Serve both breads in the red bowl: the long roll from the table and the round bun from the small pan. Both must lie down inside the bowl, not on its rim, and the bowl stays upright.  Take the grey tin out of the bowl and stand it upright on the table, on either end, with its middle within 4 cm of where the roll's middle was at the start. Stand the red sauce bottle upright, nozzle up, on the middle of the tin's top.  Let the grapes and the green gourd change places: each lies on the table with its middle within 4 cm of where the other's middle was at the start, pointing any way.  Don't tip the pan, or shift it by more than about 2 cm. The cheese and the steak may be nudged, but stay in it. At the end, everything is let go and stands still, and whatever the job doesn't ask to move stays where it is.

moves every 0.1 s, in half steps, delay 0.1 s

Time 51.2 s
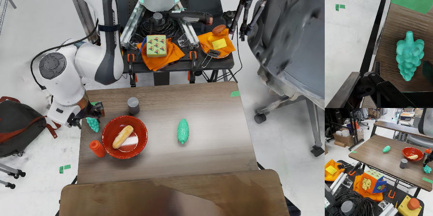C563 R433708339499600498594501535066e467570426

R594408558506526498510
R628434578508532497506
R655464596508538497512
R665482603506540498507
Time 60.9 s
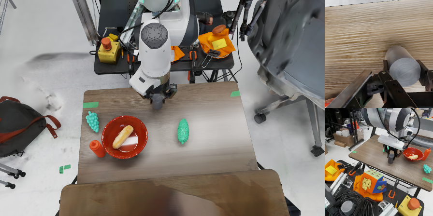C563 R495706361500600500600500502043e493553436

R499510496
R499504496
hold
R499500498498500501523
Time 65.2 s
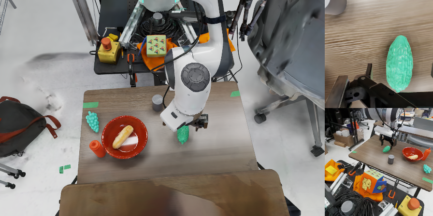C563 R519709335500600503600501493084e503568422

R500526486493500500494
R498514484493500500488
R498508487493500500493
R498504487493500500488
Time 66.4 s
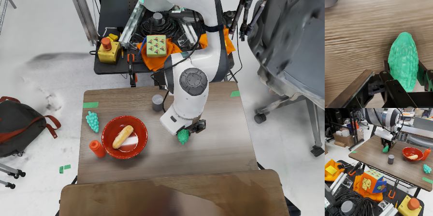C563 R519714333500600500600500493040e504571420

R515482497500500500461
R538464488500500500461
R560444477500500500461
R583450468
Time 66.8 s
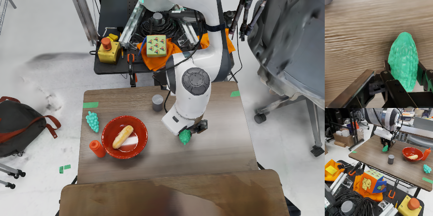C563 R521713332500600499600500494039e504571420

R599464466
R603486465506504501490
R602508461507506503490
R580520464507506503490
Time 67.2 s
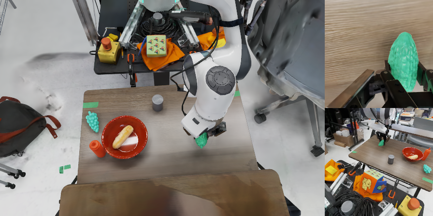C563 R536707326501600497600499495039e510573420

R558524468507506503490
R528518477506506501490
R508508484506506501490
R497500492506504501490
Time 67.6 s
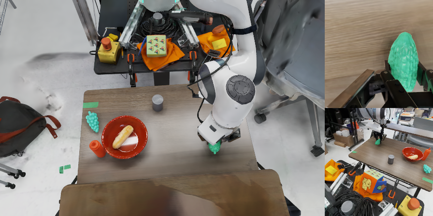C563 R546710323501600497600499495039e515579418

R496494498507504503490
R497492500507504503490
R496494501506504501490
R497496500506504501490
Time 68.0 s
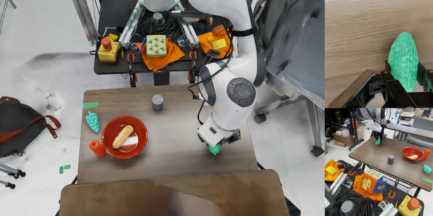C563 R546710322500600498600500494039e515580417

hold
hold
hold
hold
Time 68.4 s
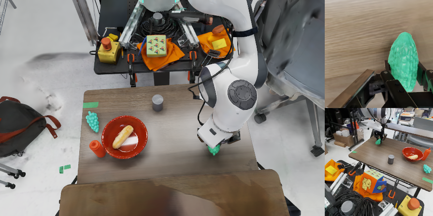C563 R545710322499600500600501493039e515581417

hold
hold
hold
hold
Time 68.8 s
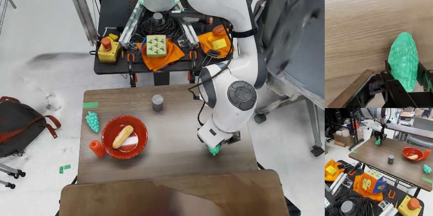C563 R545710322500600501600500493039e515581417

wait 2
R498508501
R498518501
R498524501
R500526500
R500520497
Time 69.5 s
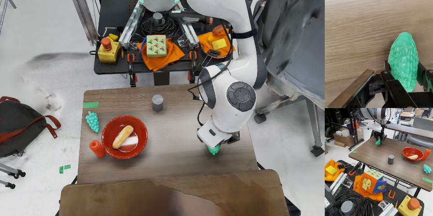C563 R545711322500600501600500493039e515581416

R501512492
R501506492
R503502490
R501502492494500499526
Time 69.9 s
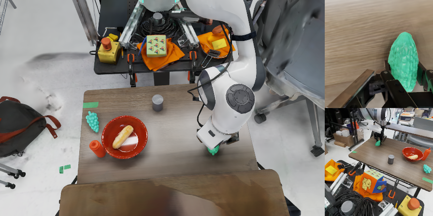C563 R545713323500600502600500493039e515583416

R501504492496500501526
R501504494496500501526
R501504494496500501520
R506490501497500500512
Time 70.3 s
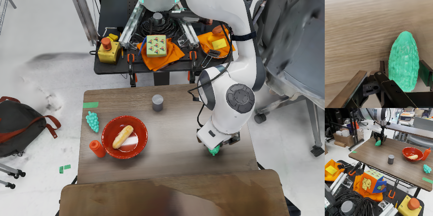C563 R545713322500600501600500492057e515583416

R511476509
R524444530498494501500
R533414550498490501500
R531400598501480502500
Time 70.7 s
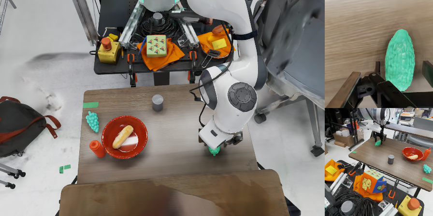C563 R548711322501600500600499494065e515581417

R522398644503472500500
R502418688503462500505
R485440715503452500505
R469458731503446500508
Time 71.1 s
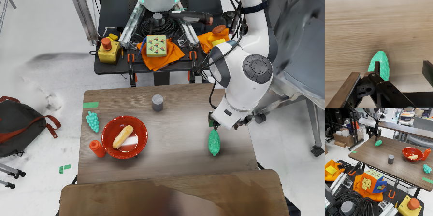C563 R555700336502600500600498506068e515568425

R463466736503440500500
R459466734502438499507
R458466730502436499500
R457464725502434499506
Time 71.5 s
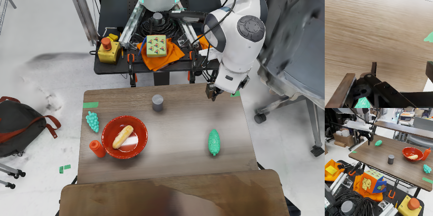C563 R555698362502600502595497530074e512554437

R457466721502434499500
R457466718500436500507
R457466715500438500500
R462468712499444498505
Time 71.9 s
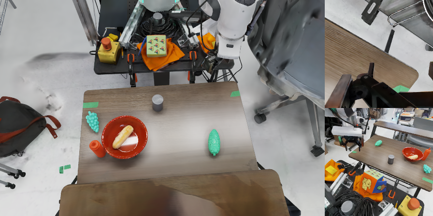C563 R553696393502600506580495560081e509543451

R464470708499448498500
R481478700497454500500
R498484693496458501500
R520494668494470502500
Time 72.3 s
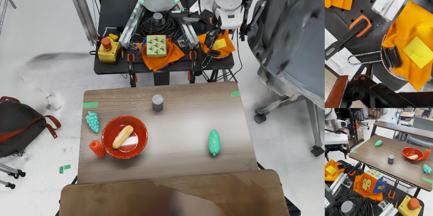C563 R553694427501600509559492580086e508536472

R534502640493480500500
R528506598494492499500
R521508566
R504506534
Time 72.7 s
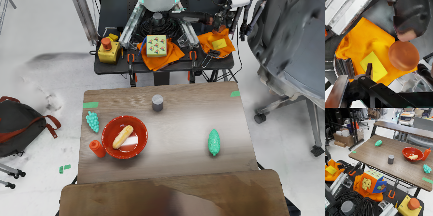C563 R560694448500600508549494587086e509535483

R493504515
R487504507
R486504505
R487504507
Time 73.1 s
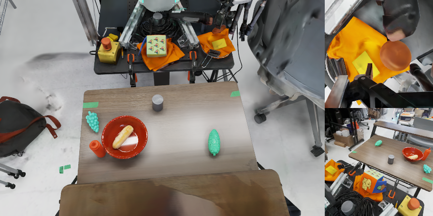C563 R562694451500600507548494587086e510535484

R486504505
R487504507
R491502504
R495500503
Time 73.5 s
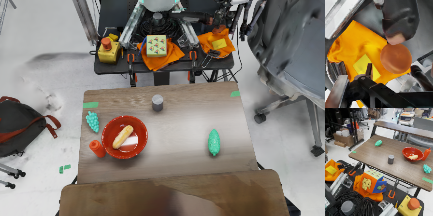C563 R561695452500600507550494586086e510535484

hold
hold
R499498496
R499498496
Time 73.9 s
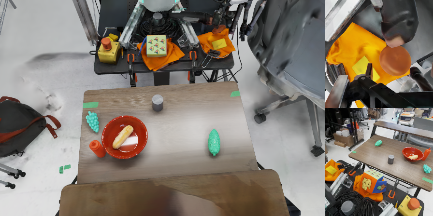C563 R561695452500600507550494586086e510535484

R499498496
R499498496
hold
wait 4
R500512497502498499500
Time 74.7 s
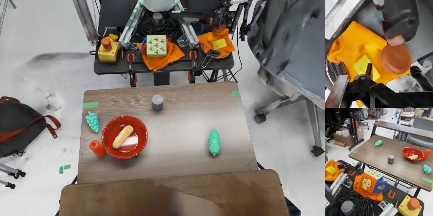C563 R561695452501600507550494586086e510535484

R503524498503494498500
R506548498506492495500
R508568501511492495500
R508574504512494496500
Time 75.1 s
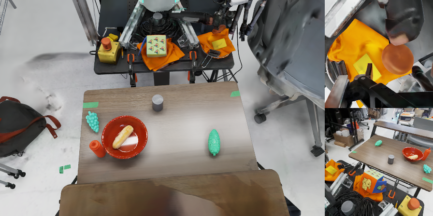C563 R561696451501600506548494587086e510535482

R510570507510496497500
R516556508509498499494
R520542510506500498494
R521528509504500499493
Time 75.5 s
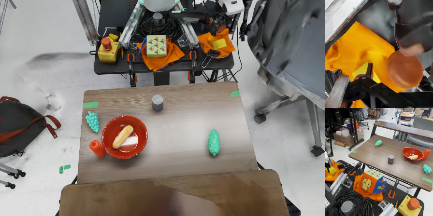C563 R559704451502600509545491589085e516539469

R521518509
R519512506
R519510506
R516510506502504499495
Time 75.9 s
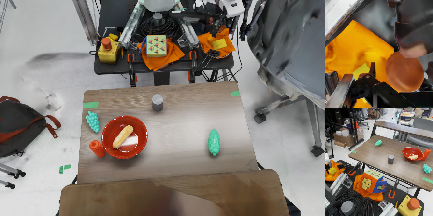C563 R560706451502599511544489589078e519540465

R516510506502504499495
R513510505502502499460
R511510505502502499460
R507506503500502500460
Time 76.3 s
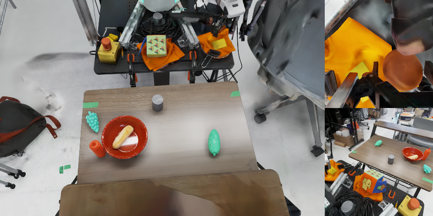C563 R561707452503599511545489589065e520541464

R503502500500500500460
R498486494500500500460
R497472490500500500460
R489440471500500500460
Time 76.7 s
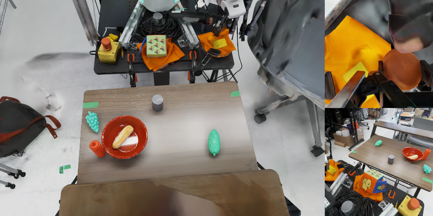C563 R562708452503599511546489588057e520542463

R480412455
R449402419
R422402391
R392424371495496503490
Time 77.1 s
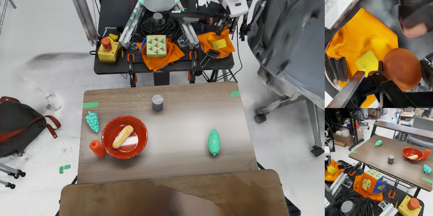C563 R561699444504599512547487588057e513538471

R379444363
R374466359
R377480359501494504490
R381490359502494503490
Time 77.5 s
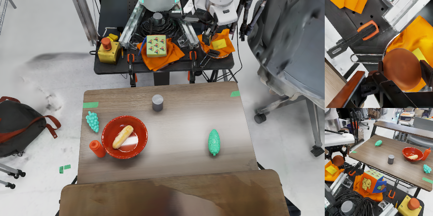C563 R545691422504600507547492588057e506535476

R387496360502494503490
R391500359504494502490
R395504357503494500490
R395504354503494500490
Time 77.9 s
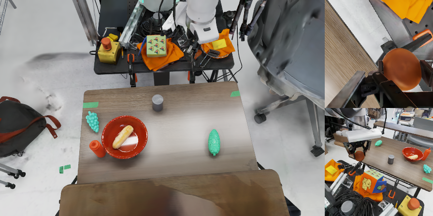C563 R529690402502600505547495588057e502536468

R397504353503494500490
R397504353503494500490
R397504350503494500490
R397504350503494500490
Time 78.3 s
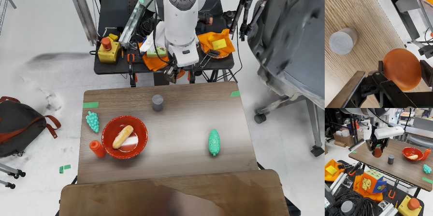C563 R511691377501600502547498588057e496541454

R398502347503494500490
R399502346503494500490
R400502343503494500490
R400510343503494500490
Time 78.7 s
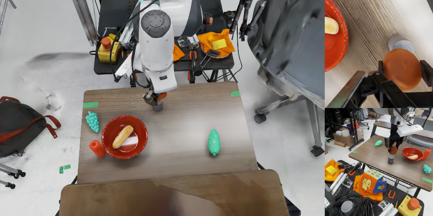C563 R494692354500600500547500588057e490549441

R401516342502494499490
R413524355502494499490
R424530370503494498490e472596417
R445526399503494498490
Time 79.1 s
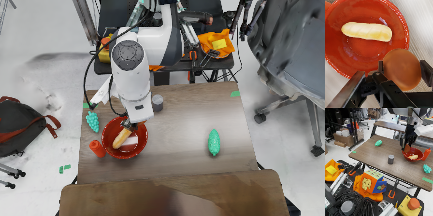C563 R480694335499600499547502589057e485558430

R466518421505494497490
R489504451504494495490
R503490470504494495490
R508480487504496495490
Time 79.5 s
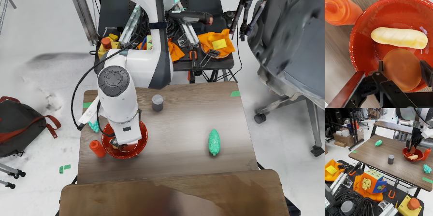C563 R471700323497600499546502589057e482569422

R511476495504496495490
R510474497504496495490
R512476499504496495490
R512478499503498493490
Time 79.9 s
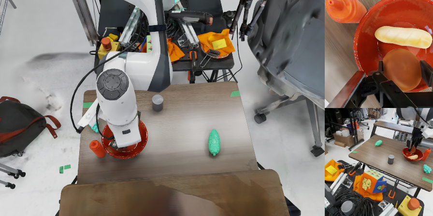C563 R471701321497600499545502589057e482571421

R511484502
R508488504
R505492506
R502496506
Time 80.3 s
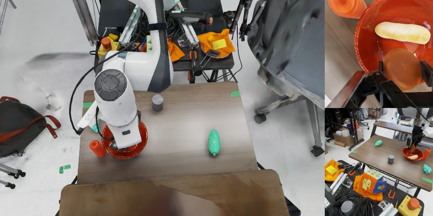C563 R472698320500600500544500590057e482570421

R499498506
R499500506
R497500507
R499500506
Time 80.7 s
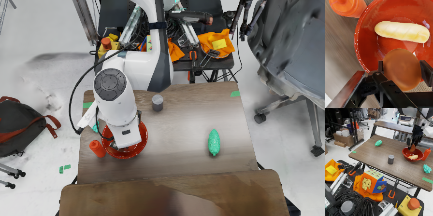C563 R473698320500600500544500590057e482570421

R499500506
R501500504
hold
hold
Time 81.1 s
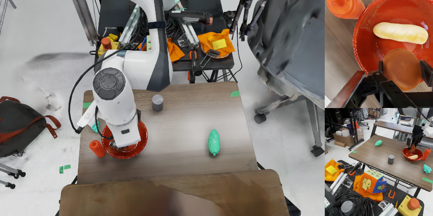C563 R472698321500600501544499590057e482570421

hold
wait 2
R500512497
R500522497
R500538497
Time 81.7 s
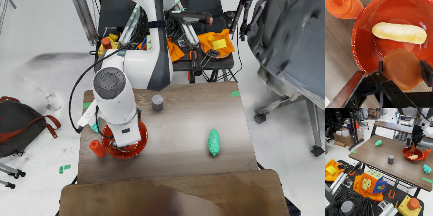C563 R473698322500600501544499590057e482569422

R501552494
R500556490
R500556486
R498546484
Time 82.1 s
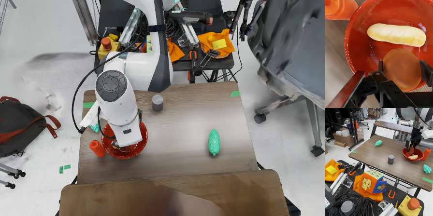C563 R473702323501600502544498590057e482571421

R497536482
R496524481
R495518479
R495514479
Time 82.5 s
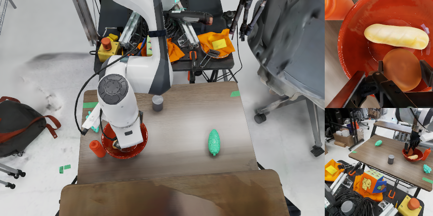C563 R474706324501600502544498590057e482573419

R495514479
R495514479
R495514479
R496514481498500504514
R496512484498500504514
